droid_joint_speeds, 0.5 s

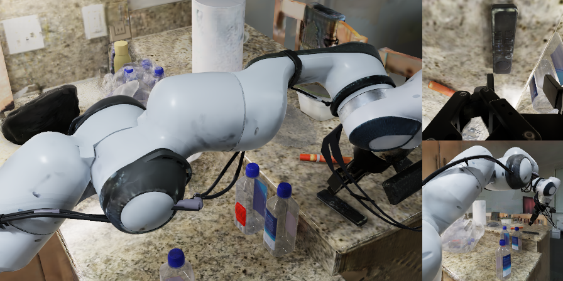R joints -18 41 9 -62 21 98 -108, 735 -37 201, 1 46 -89, -100 -6 -4, 61. Camera 60 -622 886, 43 71 -56, 86 -52 0

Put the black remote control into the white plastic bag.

[-0.01, 0.12, 0.00, 0.17, -0.01, -0.06, 0.00, 0.32]
